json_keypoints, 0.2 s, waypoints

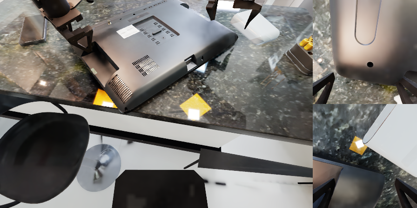R 683 -215 43, -1 -18 -98, -48 -86 17, 100. L 597 262 41, 15 -1 -99, -70 -71 -10, 100. Base. Camera 218 24 308, 50 0 -87, 0 -100 0
{"right": {"points": [684.2, -193.1, 160.5, 711.7, -163.6, 32.5, 654.2, -267.0, 52.6]}, "left": {"points": [579.0, 263.0, 159.9, 555.0, 219.8, 35.1, 639.1, 304.5, 47.3]}, "base": [0.0, 0.0, 0.000]}

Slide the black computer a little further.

{"right": {"points": [681.9, -205.0, 160.4, 708.8, -176.4, 32.4, 649.4, -277.5, 52.6]}, "left": {"points": [593.0, 282.2, 172.2, 577.9, 239.1, 46.2, 655.7, 328.0, 63.0]}, "base": [0.0, 0.0, 0.002]}
